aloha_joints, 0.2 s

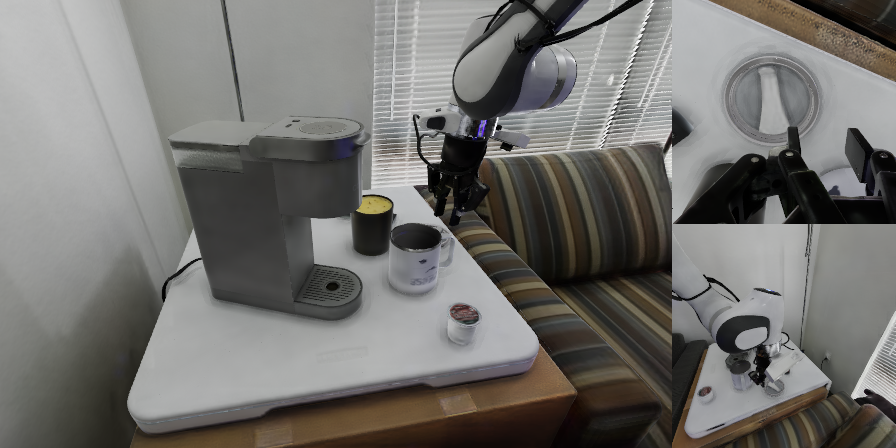R joints -16 44 7 -105 2 150 -92, 641 -94 79, 6 8 -100, -97 22 -4, 40. Camera 325 479 434, 65 -57 -51, -67 -74 -4
[-0.278, 0.763, 0.117, -1.827, 0.041, 2.619, -1.601, 0.45]

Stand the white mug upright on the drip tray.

[-0.383, 0.574, 0.220, -2.032, 0.171, 2.634, -1.614, 0.51]
